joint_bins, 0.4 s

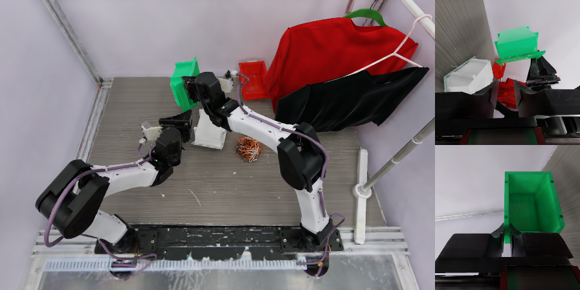R joints 42 120 98 7 22 91, 493 104 248, 92 32 -24, -20 -15 -97, 10. L joints -37 88 35 41 -36 -95, 388 101 174, 98 -1 -18, 18 -4 98, 36. Camera -113 -7 854, 49 1 -87, -1 -100 -1

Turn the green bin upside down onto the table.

129 128 127 128 130 134 0 129 129 130 126 129 126 106
